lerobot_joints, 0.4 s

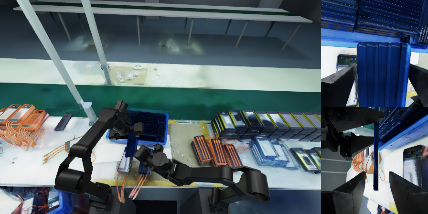R joints 71 86 38 31 16 82, 188 123 161, 56 77 -29, 2 -36 -93, 30. L joints -10 87 73 -66 17 -15, 285 167 147, 12 -33 -94, 3 -94 33, 63. Camera -102 30 815, 68 -2 -73, 1 -100 3
{"right_j1.pos": 70.6, "right_j2.pos": 86.3, "right_j3.pos": 38.1, "right_j4.pos": 30.5, "right_j5.pos": 16.2, "right_j6.pos": 81.8, "right_grip.pos": 35, "left_j1.pos": -10.1, "left_j2.pos": 86.6, "left_j3.pos": 73.3, "left_j4.pos": -65.9, "left_j5.pos": 17.5, "left_j6.pos": -15.0, "left_grip.pos": 73}

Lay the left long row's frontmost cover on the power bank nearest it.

{"right_j1.pos": 65.9, "right_j2.pos": 61.0, "right_j3.pos": 26.2, "right_j4.pos": 17.1, "right_j5.pos": 15.4, "right_j6.pos": 81.8, "right_grip.pos": 35, "left_j1.pos": -10.1, "left_j2.pos": 86.6, "left_j3.pos": 73.3, "left_j4.pos": -65.9, "left_j5.pos": 17.4, "left_j6.pos": -15.0, "left_grip.pos": 64}
